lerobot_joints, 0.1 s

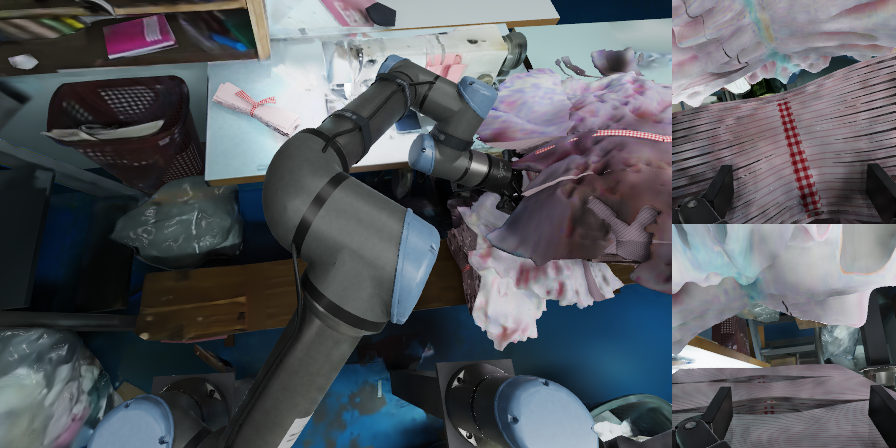R joints -143 -138 -67 -120 126 26, 352 -716 130, 7 88 -46, -99 12 7, 88. L joints -126 -150 -49 -195 -31 41, 431 -476 148, -16 -95 -28, 95 -22 22, 87. Camera 95 22 792, 38 -4 -92, -4 -100 3
{"right_j1.pos": -143.2, "right_j2.pos": -137.9, "right_j3.pos": -67.1, "right_j4.pos": -120.0, "right_j5.pos": 126.3, "right_j6.pos": 26.1, "right_grip.pos": 100, "left_j1.pos": -126.5, "left_j2.pos": -149.5, "left_j3.pos": -48.8, "left_j4.pos": -194.7, "left_j5.pos": -31.1, "left_j6.pos": 41.3, "left_grip.pos": 100}

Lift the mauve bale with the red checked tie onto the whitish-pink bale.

{"right_j1.pos": -143.4, "right_j2.pos": -137.8, "right_j3.pos": -67.5, "right_j4.pos": -118.9, "right_j5.pos": 126.6, "right_j6.pos": 26.8, "right_grip.pos": 100, "left_j1.pos": -126.6, "left_j2.pos": -149.9, "left_j3.pos": -48.3, "left_j4.pos": -194.5, "left_j5.pos": -31.3, "left_j6.pos": 41.3, "left_grip.pos": 100}
